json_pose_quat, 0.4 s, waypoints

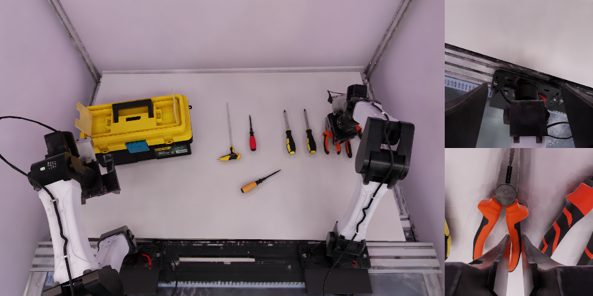R 401 -384 22, 30 4 -95, 18 -98 2, 14. L 131 360 196, 32 10 -94, 31 -95 0, 88. Camera -172 -7 975, 50 3 -87, 1 -100 -3
{"right": {"position": [0.401, -0.384, 0.022], "rotation": [0.005, -0.984, -0.093, -0.152], "gripper": 0.014}, "left": {"position": [0.131, 0.360, 0.196], "rotation": [0.024, -0.973, -0.155, -0.167], "gripper": 0.088}}

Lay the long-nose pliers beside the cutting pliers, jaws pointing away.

{"right": {"position": [0.405, -0.382, 0.019], "rotation": [0.014, -0.981, -0.095, -0.166], "gripper": 0.000}, "left": {"position": [0.131, 0.361, 0.196], "rotation": [0.024, -0.974, -0.155, -0.165]}}
